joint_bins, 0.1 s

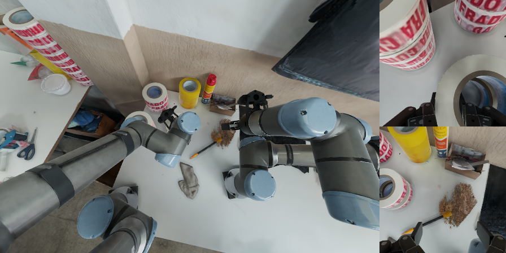R joints -17 -29 -132 -102 71 72, 249 -247 270, 34 0 -94, 0 -100 0, 87. L joints -125 -92 -131 -42 109 -74, 320 26 92, 26 23 -94, 64 -77 -1, 38. Camera 77 7 751, 37 -12 -92, -15 -99 7

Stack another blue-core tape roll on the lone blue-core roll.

128 128 128 128 128 128 254 128 128 128 128 128 128 0
